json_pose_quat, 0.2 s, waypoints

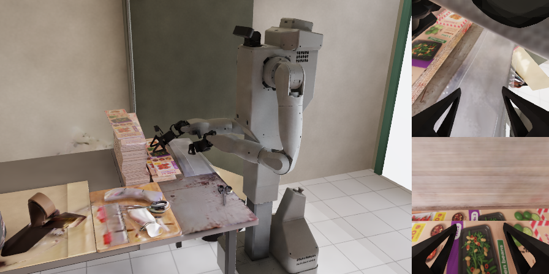R 567 -315 89, 84 -3 -54, -4 -100 -1, 89. L 329 -246 63, 27 -73 -63, -95 -31 -5, 78. Camera 981 1690 899, -33 -88 -34, -94 35 0
{"right": {"position": [0.567, -0.315, 0.089], "rotation": [0.007, 0.876, -0.021, 0.481], "gripper": 0.089}, "left": {"position": [0.329, -0.246, 0.063], "rotation": [0.236, 0.725, -0.537, 0.362], "gripper": 0.078}}

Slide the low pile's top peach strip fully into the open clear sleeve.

{"right": {"position": [0.569, -0.317, 0.089], "rotation": [0.010, 0.876, -0.017, 0.482]}, "left": {"position": [0.328, -0.248, 0.062], "rotation": [0.233, 0.726, -0.537, 0.362], "gripper": 0.080}}
